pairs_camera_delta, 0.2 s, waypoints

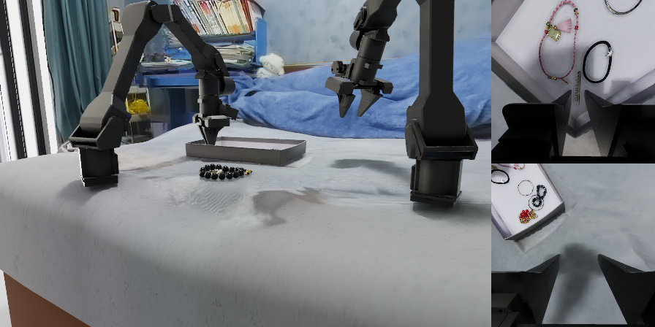R 279 -133 921, -16 87 46, 87 -10 49, 59. L -104 -55 1036, 1 98 19, 37 18 -91, 20. Camera 172, -1 -98 -19

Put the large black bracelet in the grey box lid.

R: grip=+1 | L: position x=+3 y=-27 z=-27 rotation rx=-0.1 ry=+0.4 rz=+0.2 grip=+2
